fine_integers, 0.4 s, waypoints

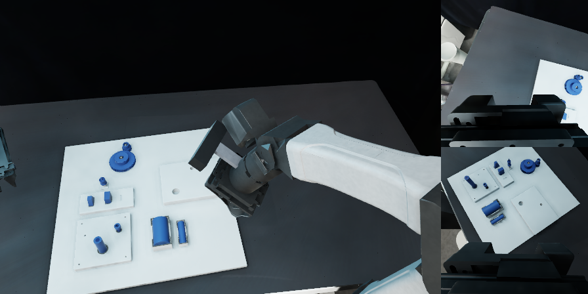R 250 -93 89, 25 40 -88, 85 -53 0, 28. L 353 358 110, 41 13 -90, 30 -95 0, 24. Camera -115 0 707, 64 -10 -76, -15 -99 0
24974,-9343,8927,-24827,-13729,-6266,2801,35340,35782,10978,-29615,-4514,-6763,2425

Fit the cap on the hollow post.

done
